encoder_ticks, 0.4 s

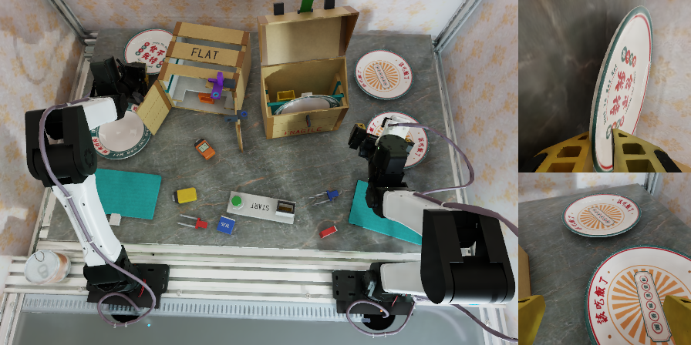R joints 1 89 24 38 14 10, 385 -331 79, 87 -22 -45, -27 -96 -5, 94. L joints 12 133 82 18 15 -79, 597 350 27, 83 -14 -54, 53 -8 84, 14. Camera 10 -29 844, 32 2 -95, 3 -100 -1
2064,3064,2322,2481,2211,2160,94,2183,3566,2981,2255,2220,1149,14

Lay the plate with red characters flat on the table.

2064,3064,2322,2481,2211,2160,94,2183,3572,2998,2197,2209,1162,19
